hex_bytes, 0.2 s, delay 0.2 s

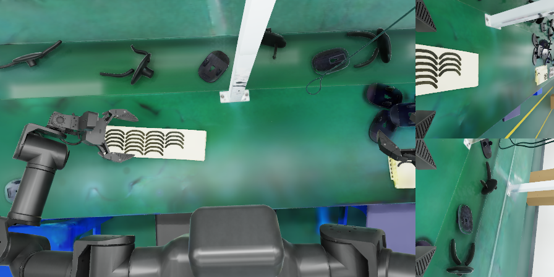R 528 899 203, -38 53 76, 89 0 45, 107. L -219 1016 170, 82 57 -5, -5 0 -100, 108. Camera 1113, 0 99 17, 100 0 0

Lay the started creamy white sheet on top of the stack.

80080080080080080000082280B5DA7F5806801000
